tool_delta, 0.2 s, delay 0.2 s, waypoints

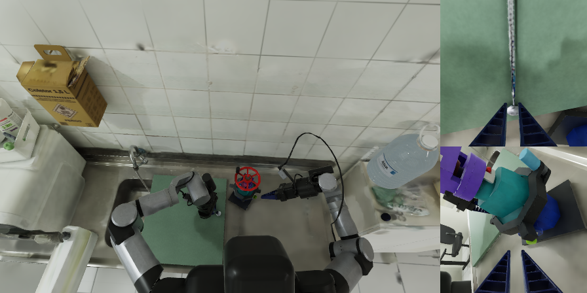R 182 1069 327, -90 43 0, 35 74 57, 16. L -48 1136 277, 16 99 -6, 36 0 93, 16. Camera 1170, -1 88 48, 100 1 0

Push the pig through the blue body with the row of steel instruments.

R502478496500500500499 L501502488500500501501
